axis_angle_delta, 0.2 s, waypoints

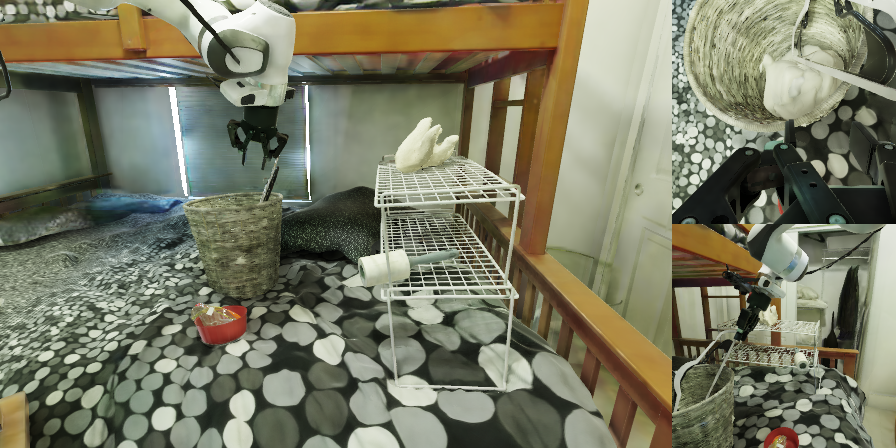R 627 316 381, 6 49 -87, 77 -57 -27, 45. Camera 218 -503 505, 60 74 -30, 78 -63 0

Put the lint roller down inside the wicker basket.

position: -0.7 -1.1 0.6; rotation: 0.54 -0.51 0.67 0.2; gripper: 4.5
